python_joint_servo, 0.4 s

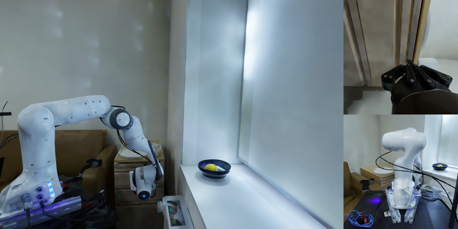R joints -13 80 -2 -90 123 93 -83, 664 64 145, 72 69 3, -3 -2 100, 0. Camera -207 -845 719, 79 60 -13, 61 -80 0
arm.servo_j([-0.224, 1.390, -0.028, -1.569, 2.148, 1.615, -1.450])
arm.gripper.move(0.000)

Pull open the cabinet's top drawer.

arm.servo_j([-0.213, 1.389, -0.036, -1.565, 2.147, 1.629, -1.434])
